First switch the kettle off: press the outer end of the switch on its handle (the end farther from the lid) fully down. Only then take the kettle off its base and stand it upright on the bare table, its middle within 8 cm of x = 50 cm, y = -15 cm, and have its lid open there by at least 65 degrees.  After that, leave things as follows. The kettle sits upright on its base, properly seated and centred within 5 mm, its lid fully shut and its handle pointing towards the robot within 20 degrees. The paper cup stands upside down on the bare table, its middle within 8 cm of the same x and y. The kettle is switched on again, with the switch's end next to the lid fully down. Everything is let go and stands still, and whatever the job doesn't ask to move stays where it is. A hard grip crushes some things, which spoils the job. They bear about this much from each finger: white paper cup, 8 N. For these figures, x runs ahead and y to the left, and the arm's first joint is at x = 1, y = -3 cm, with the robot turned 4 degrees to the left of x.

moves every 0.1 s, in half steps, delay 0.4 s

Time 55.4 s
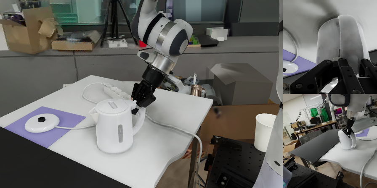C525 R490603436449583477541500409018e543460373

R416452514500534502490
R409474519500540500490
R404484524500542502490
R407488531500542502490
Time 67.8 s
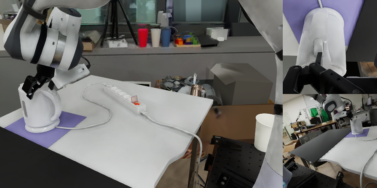C525 R407588442452584526452500412089e508480357

R490500508
R493502507
R495502507
R497502504
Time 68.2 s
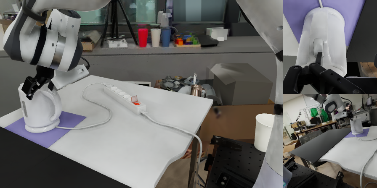C525 R406589443452584526453500412089e507481357

hold
hold
hold
hold
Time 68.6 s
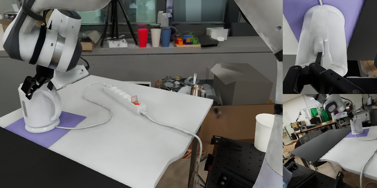C525 R405589444451583526452500412089e507482358

hold
hold
hold
R533464485498500498500
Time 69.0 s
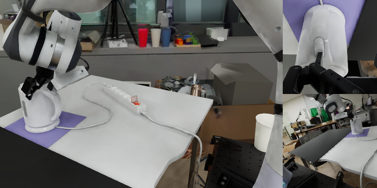C525 R405590444451583527453500412089e507482358

R566432473497502495500
R594426474492504488500
R617432472485506481500
R627448469478508476500
R609470470477508478500
R610480472478508476500
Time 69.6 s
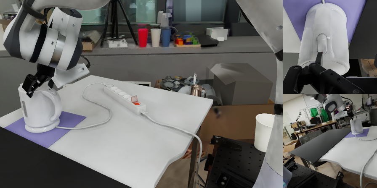C525 R406588445451582528452501412089e507481357

R614484475476510474500
R621484478475512471500
R601484479478510476500
R603482479478510476500
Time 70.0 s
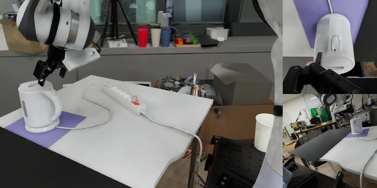C525 R419577445458587525450501413089e515471353

R609480478478512474500
R619478480477514472500
R601482479480512476500
R605480480480512476500
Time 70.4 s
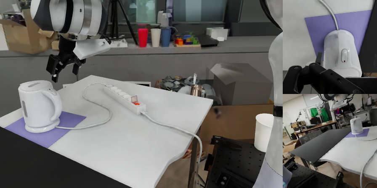C525 R431575446469593518447499415089e519467352

R609480478478512474500
R621478480477514472500
R601480481480514476500
R602478483480514474500
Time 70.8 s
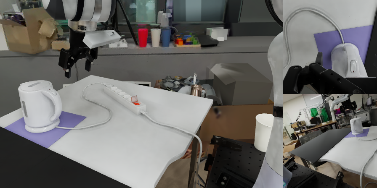C525 R443572447479597512444498417089e523464353

R606478484480514472500
R616476488479514470500
R597478490482514475500
R601478491482514475500
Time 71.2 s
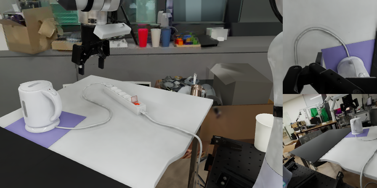C525 R455570447489599504441497419089e526462353

R607480490480514472500
R618482488479514470500
R599484491482514475500
R603486490482514473500
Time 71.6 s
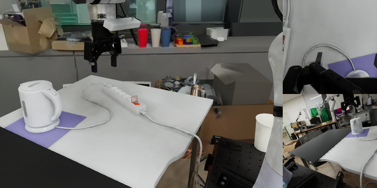C525 R467568447500600496438496422089e528461355

R608490486481514470500
R618494486479514468500
R601494491485512471500
R603500492485512471500
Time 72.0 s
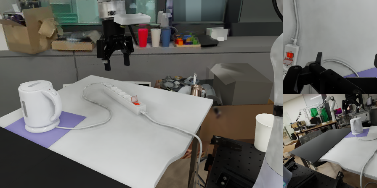C525 R479567447508599487435495424089e530461357

R608504488483510471500
R618506486479510468500
R601504491482508473500
R603506490482508473500
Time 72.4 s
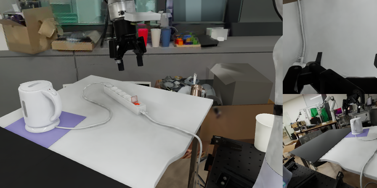C525 R491567445516596477431494428089e530461359

R606508486480508472500
R615510481479508470500
R598506485482508473500
R600508483482508473500
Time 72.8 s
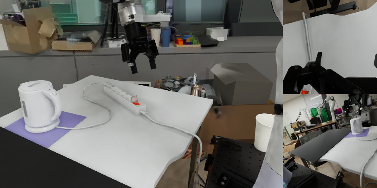C525 R503570444523592468428494431089e530462362

R605510480480508472500
R614512477477508472500
R597508480480506474500
R599510479480506474500
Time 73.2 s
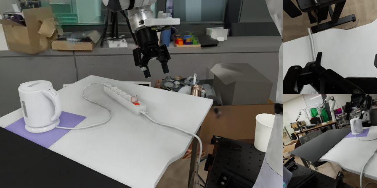C525 R515573442528587460426493433089e528465366

R602508475480506474500
R610510472477508472500
R594504476480506474500
R596506474480508474500
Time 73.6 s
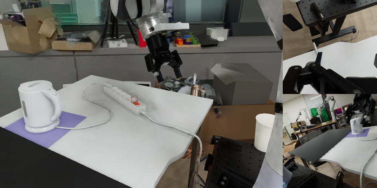C525 R526577441533581451423493436089e526468369

R600506473478508474500
R607508470477508472500
R592502473480506476500
R594502474478506474500
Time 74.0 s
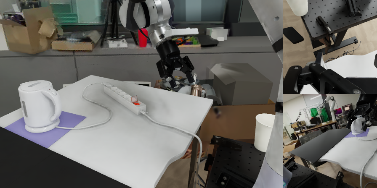C525 R538581439538574444421493439089e524472374

R596502472478506474500
R604502471475508471500
R587498477480506474500
R591498479478506474500
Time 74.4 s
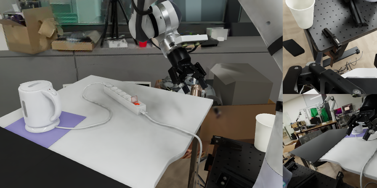C525 R550585436541566437419494441089e523477379

R593496480478506474500
R597496480476506474500
R582492484478506474500
R576490485480506476500
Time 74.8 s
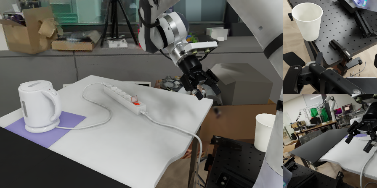C525 R562589433543557430417494444089e522482384

R567486487482504477500
R559482490484504477500
R552480491485504479500
R546476492487502481500
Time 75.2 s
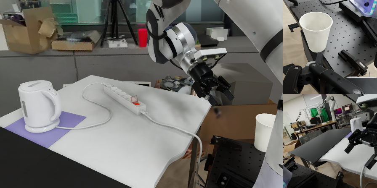C525 R573593431545547424415495447089e523488390

R540474493487502481500
R536472494489502482500
R534472494489502482500
R534472494491502484500
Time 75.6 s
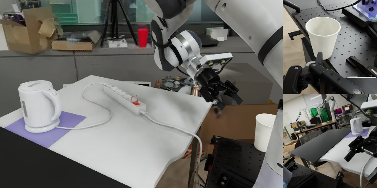C525 R580595430545541421414496449089e523494394

R534472494491502484500
R529470495491502484500
R523468496493502484500
R517468497492502486500
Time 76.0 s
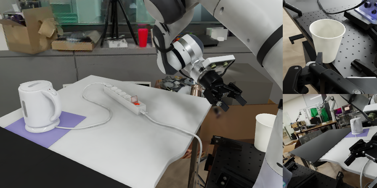C525 R583596429546537420414496449089e523496396

R515466496494502487500
R515466496494502487500
R515466496494502487500
R513472496496502489500
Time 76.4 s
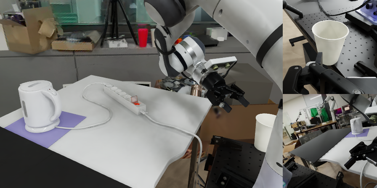C525 R585597429546536419414496449089e524498397

R507482497499502492500
R502490498501502494500
R498496498
hold
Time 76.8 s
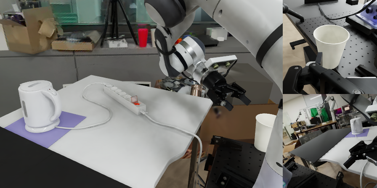C525 R587595428547532418414497449089e524498397

hold
hold
hold
hold
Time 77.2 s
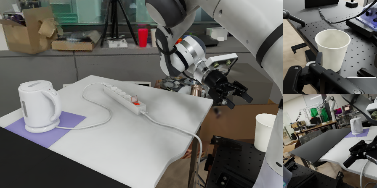C525 R588593428548530417413500450089e525498398

hold
R514520492489500494500
R529542487476500488500
R546560482467500480500
R560576482461500477500
R565574475465498478500
R562564468471498481500
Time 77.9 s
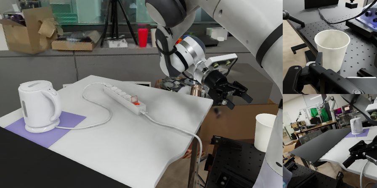C525 R587593427548528417413500450089e525500399

R551542462482498489500
R541524462489498494500
R529510471
R527506472
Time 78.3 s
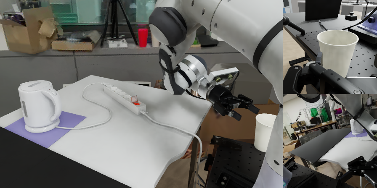C525 R594602423549511413413500451089e527512404

R527506472
R527506470
R525504474
R521502475
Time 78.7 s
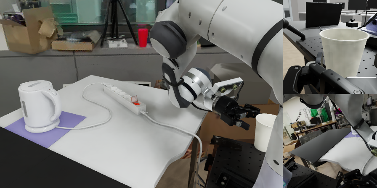C525 R599606417549503413413501451089e527519406

R520500477
R521498475
R521498475
R518498479
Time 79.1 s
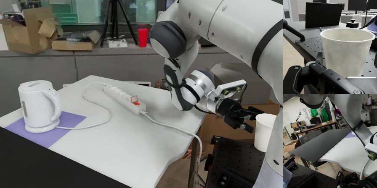C525 R601607414549502413413501451089e527519405

R515498484
R514498490
R512498492
R511498494
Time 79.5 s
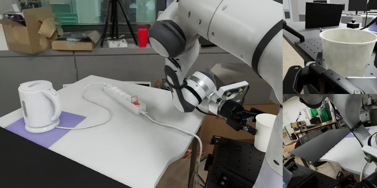C525 R603607412549502413413500451089e526518405

R511496494
R507496497
R504496499
hold
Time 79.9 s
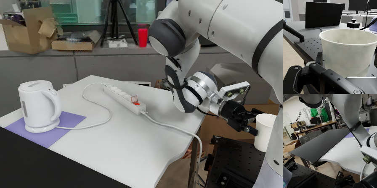C525 R603607411549502413413500451089e526517405

hold
hold
hold
hold
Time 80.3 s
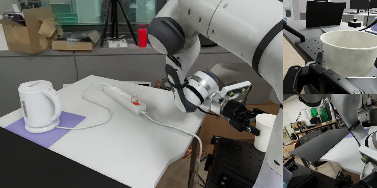C525 R604606410550504413413500450089e525516404

R502502502500500498492
R502502502500500498492
R502502502500500498495
hold
hold
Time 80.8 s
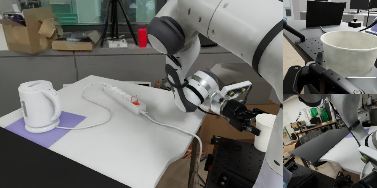C525 R604606410550504413413500450087e525516404

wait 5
R500488502
R500474502
R500462500
R496452497
R491458492
R488466488
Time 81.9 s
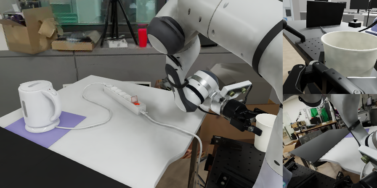C525 R605606410550504414413500450081e525516404

R486474485497504506500
R486478485497504506500
R490484488497504506500
R493490493
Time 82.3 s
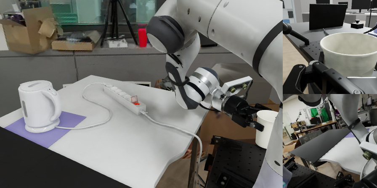C525 R606602412551504414414503449081e524514403

R496496497
hold
hold
hold
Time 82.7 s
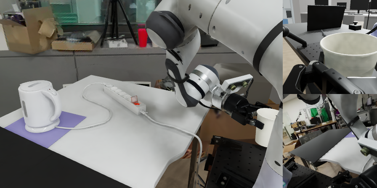C525 R605600411550504413413501450081e524512403

hold
hold
hold
hold
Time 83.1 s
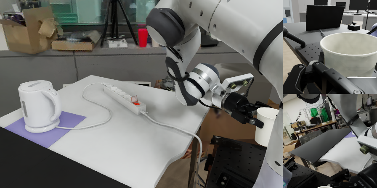C525 R604599410550504413413500450081e524510402

hold
R491470515506494491500
R483438528511490482500
R458426533523486474500
R431428535532482469500
R412446525538478468500
R406462514540476466500
R408476506542478467500
R410484503542478467500
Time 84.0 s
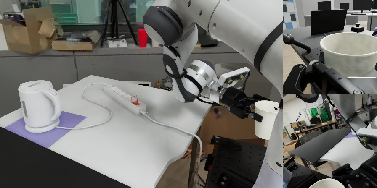C525 R602593414554503416416509447081e521508399

R414488503544480467500
R414492503546480469500
R414496505548482472500
R412498505549482474500
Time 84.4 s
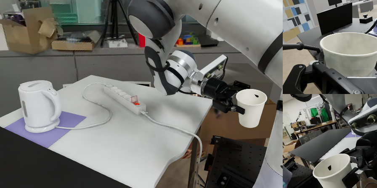C525 R588587419565508425427532440081e513502388

R412502505551482476500
R410506507552482479500
R409512509554482481500
R409516513556482483500
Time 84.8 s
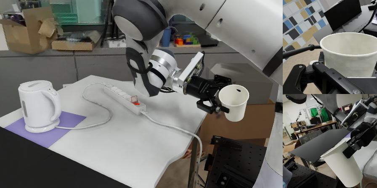C525 R575585420576509436443555440081e505501377

R410522517557482488500
R411526519557480490500
R413532521556480492500
R413536521556480492500
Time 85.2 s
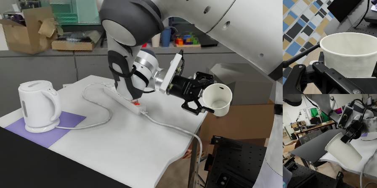C525 R562584421584511447458575448081e500501366

R415540522558478494500
R417542522558478496500
R419544522558478496500
R417544522557478498500
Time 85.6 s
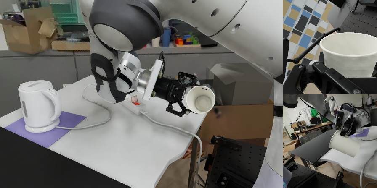C525 R549586422590517460468588465081e497501357

R417546524557478498500
R417546524557476500500
R418548526558476504500
R418552526558476506500
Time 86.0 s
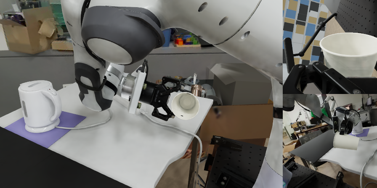C525 R537590423595522476474596485081e494503348

R418556526557476512500
R420558529554478515500
R424562529553478519500
R426564530551478523500
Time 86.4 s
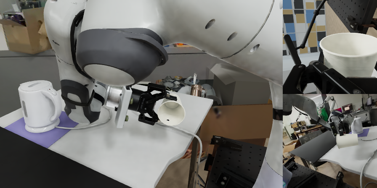C525 R526596425597525494476597508081e492508339

R428566530550476527500
R430566530550476529500
R441556526552482529500
R453544522551488531500
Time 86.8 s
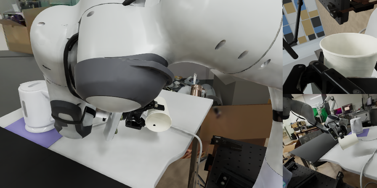C525 R515604427595530512468590528081e491513330

R464532520551494531500
R470524519551500533500
R472518520553502534500
R475516518553504534500
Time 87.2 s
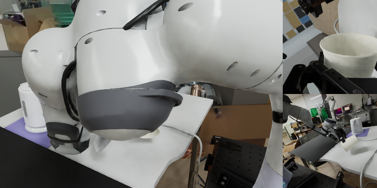C525 R506612429589537527455579541081e491518324

R477514516553506534500
R479512515551510531500
R481510515551514531500e507534473
R481510517552516529500e505532481
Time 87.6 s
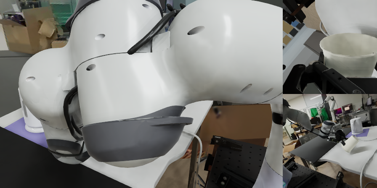C525 R501618430583541538444557560081e492522317

R483510517549518531500
R481512515547518531500
R476516512540514525500
R470516511533510520500e501522496
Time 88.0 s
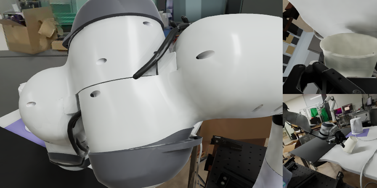C525 R500620431580542542443533575081e493526313

R470512509524504514500e500514500
R470514507514502511500
R473516505509498508500
R473518505507498505500
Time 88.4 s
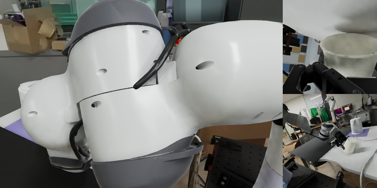C525 R500621431580543542449510586081e494528312

R474516508505498505500e495498515
R478512510504498503500e495498517
R482508511
R482506509
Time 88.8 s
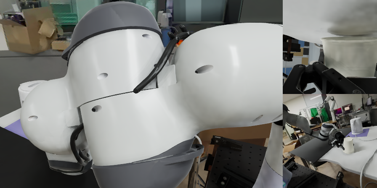C525 R498623430579543543451503587081e494529312

R483504507
R483502507
R485502505
R489502504
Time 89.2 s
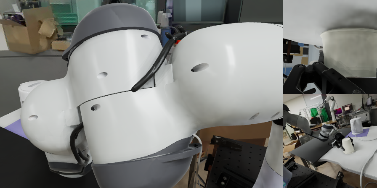C525 R498624430579542544451502587081e493529313

R494502501
hold
hold
hold
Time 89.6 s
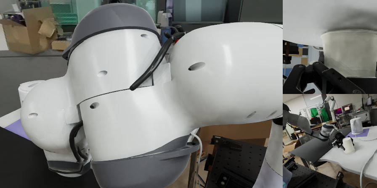C525 R496625431579543544451501587081e493529314

hold
R500500498500500502507
R500500498500500502507
R500498498500500502505
hold
R492482490
